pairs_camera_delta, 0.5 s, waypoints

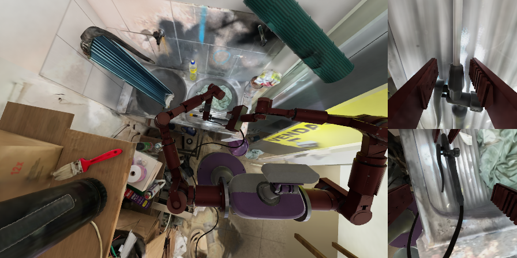R 231 -69 896, -32 -4 95, 40 -91 10, 92. L 91 -95 1018, -6 53 84, 17 -83 53, 36. Camera 981, -1 -15 -99

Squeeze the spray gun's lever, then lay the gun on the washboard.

R: position x=+0 y=+0 z=+0 | L: position x=+2 y=-31 z=-67 rotation rx=-0.1 ry=+0.0 rz=+0.0 grip=+56
